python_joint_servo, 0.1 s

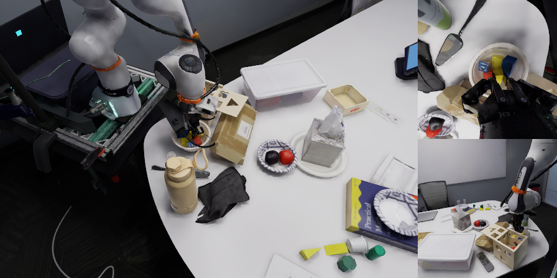R joints 14 6 -14 -163 18 166 -73, 336 -17 53, -6 4 -100, -81 58 7, 25. Camera 662 -571 834, -26 56 -79, 91 42 0
arm.servo_j([0.239, 0.103, -0.238, -2.852, 0.306, 2.898, -1.270])
arm.gripper.move(0.025)

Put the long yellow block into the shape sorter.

arm.servo_j([0.238, 0.105, -0.238, -2.854, 0.310, 2.913, -1.276])
arm.gripper.move(0.000)
